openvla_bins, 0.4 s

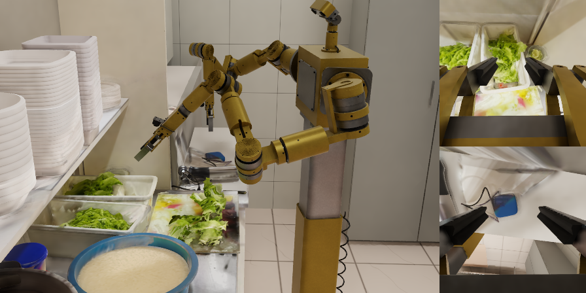R -48 -84 2424, 1 94 34, -10 -33 94, 91. L -267 22 1714, -68 61 40, 16 -41 90, 55. Camera 842, 0 -94 -34

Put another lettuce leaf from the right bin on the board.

128 128 128 128 128 128 255 113 136 133 128 128 128 158
